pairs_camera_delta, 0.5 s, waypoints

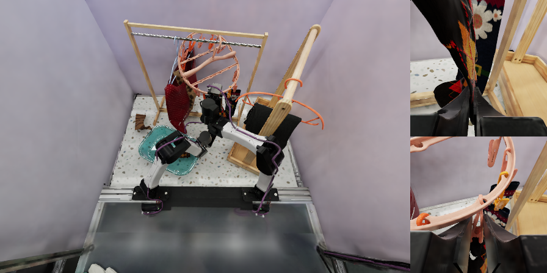R 75 -209 856, 35 -81 47, 93 27 -23, 15. L 101 -103 992, 44 -86 25, 86 33 -39, 5. Camera 973, 1 -49 -87

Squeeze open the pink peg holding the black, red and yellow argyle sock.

R: position x=+0 y=+1 z=+3 rotation rx=-0.2 ry=+0.3 rz=-0.3 grip=+37 | L: position x=-56 y=+14 z=-34 rotation rx=-3.5 ry=-2.5 rz=+10.6 grip=-5
